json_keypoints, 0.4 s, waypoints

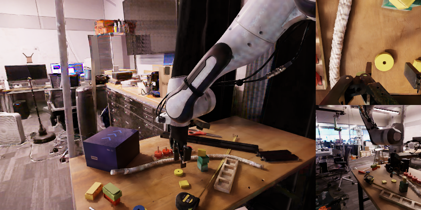R 562 -33 53, -1 0 -100, -93 36 0, 50. Camera 133 471 469, 71 -66 -26, -68 -73 -3
{"arm": {"points": [562.4, -32.9, 173.3, 594.2, -45.8, 53.2, 529.3, -20.5, 53.5]}}

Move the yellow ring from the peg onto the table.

{"arm": {"points": [563.2, -32.1, 222.3, 595.1, -44.2, 102.1, 530.5, -19.3, 102.4]}}
